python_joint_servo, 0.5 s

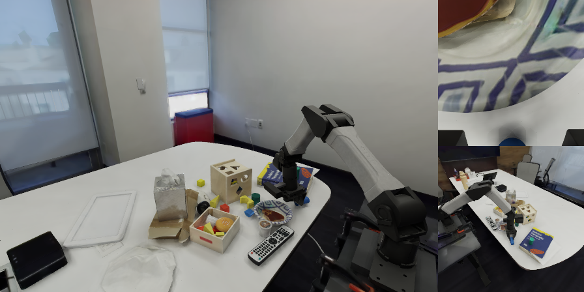R joints -36 151 98 -37 8 -97, 324 -314 21, -9 -10 -99, 88 -48 -3, 26. Camera 42 539 602, 61 -71 -36, -76 -65 -2
arm.servo_j([-0.623, 2.643, 1.708, -0.650, 0.131, -1.697])
arm.gripper.move(0.026)

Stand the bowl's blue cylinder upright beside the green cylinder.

arm.servo_j([-0.728, 2.389, 1.601, -0.663, -0.106, -1.668])
arm.gripper.move(0.015)
